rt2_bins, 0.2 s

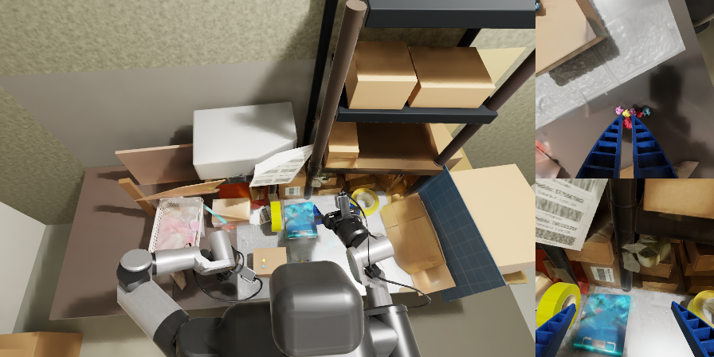R 442 -202 289, 82 16 -55, 18 -98 -3, 102. L 273 193 84, -1 0 -100, -88 48 1, 10. Camera 12 51 1300, 49 -3 -87, -7 -100 -1

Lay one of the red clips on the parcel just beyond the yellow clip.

0 128 128 128 128 128 128 0 143 92 137 129 128 108 255
